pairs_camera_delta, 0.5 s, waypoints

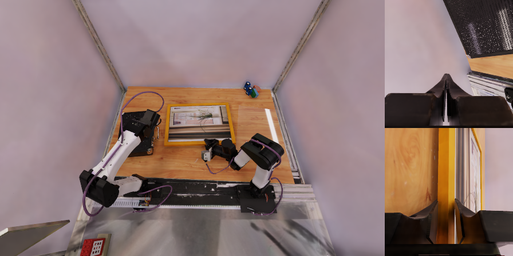R 81 93 1022, -81 -22 54, -4 -90 -43, 28. L -324 30 844, -59 -8 80, 50 74 45, 0. Camera 959, -2 -51 -86

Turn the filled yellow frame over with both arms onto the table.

R: position x=-13 y=+6 z=-7 rotation rx=-4.3 ry=-4.9 rz=-0.4 grip=-28 | L: position x=-3 y=-3 z=-5 rotation rx=+0.5 ry=-1.3 rz=+0.1
